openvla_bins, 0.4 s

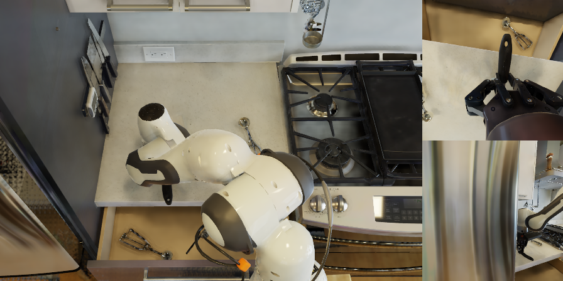R -147 119 1355, 2 57 82, -99 13 -7, 31. Camera 1245, 0 -56 -83

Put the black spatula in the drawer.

159 159 107 128 83 61 1
